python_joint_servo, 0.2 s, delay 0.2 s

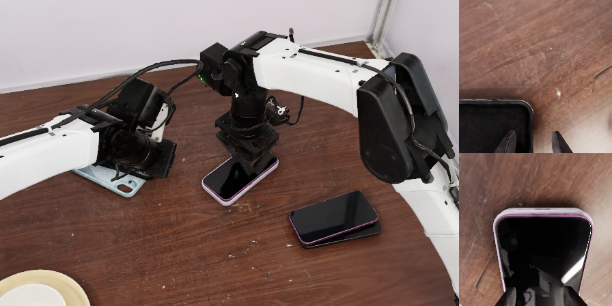R joints 32 139 122 -71 -1 91, 404 -145 38, 3 2 -100, -85 -52 -3, 43. L joints -43 137 110 -31 -5 -9, 438 12 35, 44 -29 -85, -54 -84 1, 35. Camera -124 2 705, 63 -14 -76, -22 -98 0
right.servo_j([0.559, 2.420, 2.123, -1.242, -0.013, 1.584])
right.gripper.move(0.043)
left.servo_j([-0.754, 2.394, 1.915, -0.543, -0.087, -0.159])
left.gripper.move(0.035)

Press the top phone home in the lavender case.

right.servo_j([0.572, 2.455, 2.111, -1.220, -0.020, 1.602])
right.gripper.move(0.042)
left.servo_j([-0.752, 2.394, 1.914, -0.549, -0.087, -0.158])
left.gripper.move(0.034)
